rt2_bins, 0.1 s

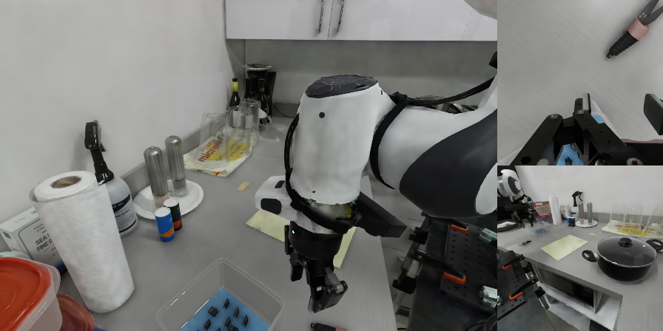R 348 380 115, -1 -1 -100, -86 52 0, 56. Camera 259 645 495, 56 -69 -47, -77 -63 1

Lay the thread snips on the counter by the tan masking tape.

0 126 127 128 128 128 113 93
